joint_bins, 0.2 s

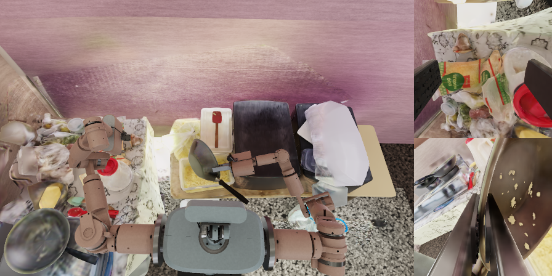R joints -65 74 68 -95 95 80 -30, 354 -6 367, -13 96 -24, 84 -2 -55, 3. L joints 3 65 -54 -105 -81 139 18, 423 424 484, 26 3 -96, -96 -8 -26, 82. Camera -94 19 1506, 48 2 -88, 3 -100 0

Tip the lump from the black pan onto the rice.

131 129 126 129 126 129 128 0 128 128 128 128 128 128 128 255
